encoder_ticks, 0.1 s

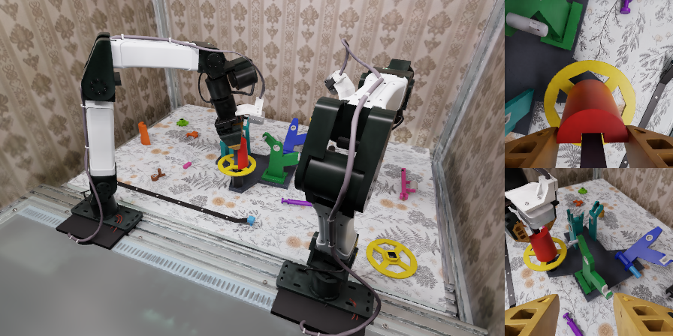R joints -10 66 63 -54 -59 -54, 270 -205 276, 42 79 -45, 89 -46 1, 39. L joints -46 103 94 -68 7 24, 258 17 171, 7 -25 -97, -94 -34 2, 47. Camera -405 -304 598, 76 31 -58, 38 -92 0
1937,2799,2767,1432,1379,1436,39,1519,3217,3121,1276,2127,2319,47

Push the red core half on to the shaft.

1937,2799,2767,1432,1379,1436,40,1524,3197,3098,1276,2119,2320,2
